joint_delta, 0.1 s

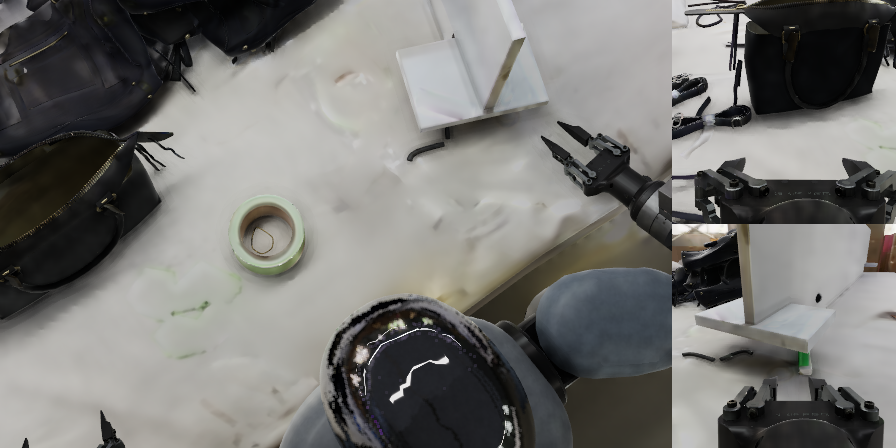R joints 37 -31 -131 98 61 46 -8, 254 -499 41, 94 11 -32, 12 -99 0, 33. L joints 108 -81 -73 -135 -13 33 46, 301 331 112, 79 -22 -57, -26 -96 1, 103. Camera 5 94 1455, 22 -16 -96, -58 -81 0

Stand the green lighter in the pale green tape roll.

R566466488466502473450501
